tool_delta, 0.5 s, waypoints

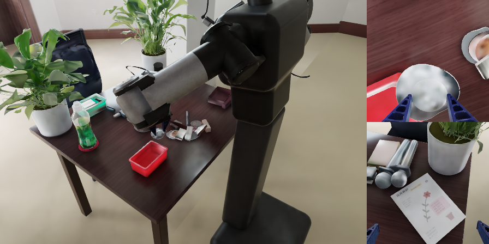R 84 570 1391, -75 58 32, 38 -2 93, 103. L -107 748 886, -4 98 20, 84 -8 54, 40. Camera 843, 0 62 79, 100 0 0

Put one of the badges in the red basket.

L434422458512499488482
